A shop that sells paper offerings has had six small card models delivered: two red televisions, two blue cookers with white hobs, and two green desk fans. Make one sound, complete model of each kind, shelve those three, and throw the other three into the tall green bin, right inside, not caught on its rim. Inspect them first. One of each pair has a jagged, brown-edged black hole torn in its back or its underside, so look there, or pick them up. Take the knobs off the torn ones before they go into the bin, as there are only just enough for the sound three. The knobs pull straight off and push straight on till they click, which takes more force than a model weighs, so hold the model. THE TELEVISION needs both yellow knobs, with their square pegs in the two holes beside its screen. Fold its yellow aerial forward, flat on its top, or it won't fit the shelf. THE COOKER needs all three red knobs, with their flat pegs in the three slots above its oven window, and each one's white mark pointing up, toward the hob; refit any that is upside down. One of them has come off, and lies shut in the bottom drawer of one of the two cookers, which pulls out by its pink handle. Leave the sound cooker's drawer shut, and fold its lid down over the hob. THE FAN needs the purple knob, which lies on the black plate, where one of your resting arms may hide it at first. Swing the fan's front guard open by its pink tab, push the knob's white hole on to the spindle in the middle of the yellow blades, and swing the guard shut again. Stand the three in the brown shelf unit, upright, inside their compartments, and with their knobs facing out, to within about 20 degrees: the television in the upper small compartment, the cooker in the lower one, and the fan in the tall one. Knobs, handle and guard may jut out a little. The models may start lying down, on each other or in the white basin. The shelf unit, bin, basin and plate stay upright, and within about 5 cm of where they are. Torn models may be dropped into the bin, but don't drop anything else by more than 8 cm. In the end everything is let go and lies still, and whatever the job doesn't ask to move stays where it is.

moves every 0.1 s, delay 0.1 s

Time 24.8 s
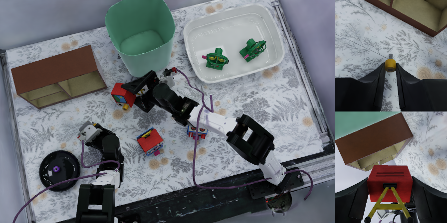C576 R473819348427541555525590465076 L437839317444536574575483564017

L488502495493494521490
L490505495495495516490
L493506497497496511490
L495508498498497507490
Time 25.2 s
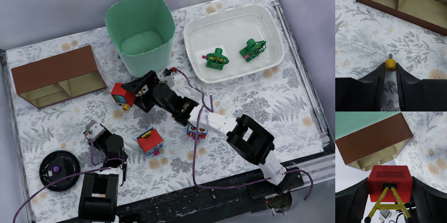C576 R473819348427541555525590465076 L435841317436530571574498567017

L497506498499498504490
L498507497499498503490
L499508497499498503490
L499510497498498503490
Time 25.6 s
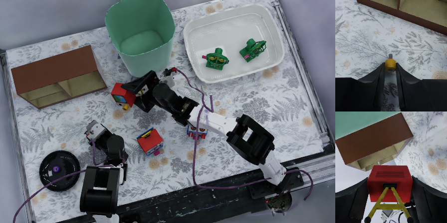C576 R473819348427541555525590465076 L434842317435527571574499568017

L499511496497498503490
L499509496497499502490
L500506497498499502490
L500506496498499502490
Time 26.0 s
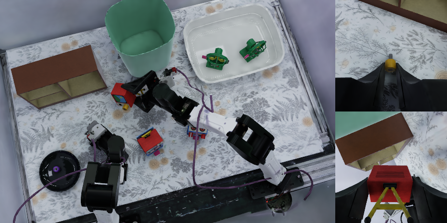C576 R473819348427541555525590465076 L434844317435527571573499568017

L500506496497499502490
L500506495497499502490
L500505495497499502526
L500506495497499502526
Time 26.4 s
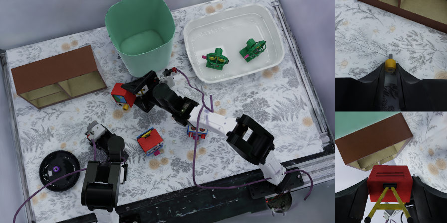C576 R473819348427541555525590465076 L434844317434527571573499568017

L499506495496499502524
L499505496497499502500
L499503497
L499502498
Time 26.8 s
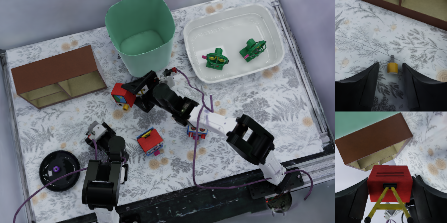C576 R473819348427541555525590465076 L434845316433527570573502569042

hold
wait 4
L504499497
L507498494
L513495487
